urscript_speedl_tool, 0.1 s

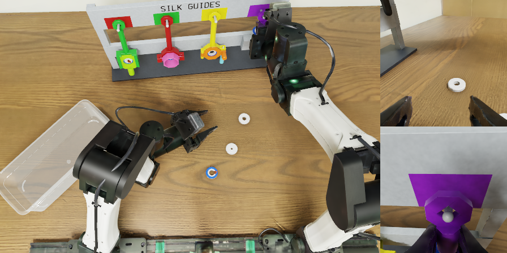R 185 680 499, -13 36 92, 99 2 13, 18. L 52 822 294, 86 13 49, 49 4 -87, 45. Camera 904, 0 95 32, 100 0 0

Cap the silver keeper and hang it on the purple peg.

speedl(in_tool([-0.005, 0.002, 0.032, -0.01, 0.15, -0.03]), a=5) # right
rq_move(255) # right
speedl(in_tool([0.000, 0.000, 0.000, 0.00, 0.00, 0.00]), a=5) # left
rq_move(133) # left
